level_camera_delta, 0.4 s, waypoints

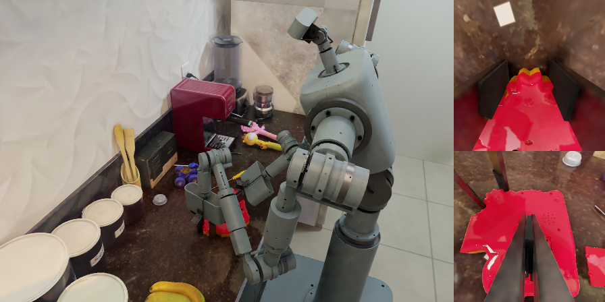R 7 885 948, -73 68 -11, -16 -1 99, 0. L -71 934 862, 0 100 -1, -78 0 62, 47. Camera 948, 0 56 83, 100 0 0

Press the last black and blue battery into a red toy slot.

R508508500499501500500 L502498504501501499456
